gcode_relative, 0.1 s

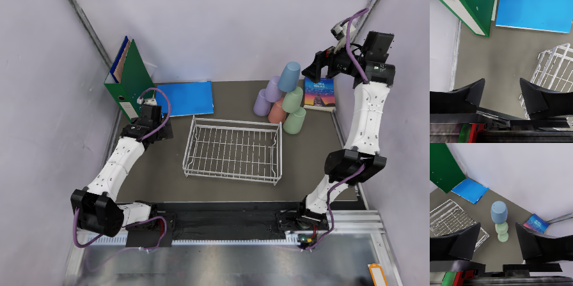R 454 -315 396, 76 54 -35, 58 -82 0, 86. L 315 282 182, 65 21 -73, 25 -97 -7, 86. Camera -163 8 944, 49 4 -87, 0 -100 -4

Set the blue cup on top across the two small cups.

T1 G91 G1 X0.0 Y0.0 Z0.0 A0.0 B0.0 C0.0 S86.2
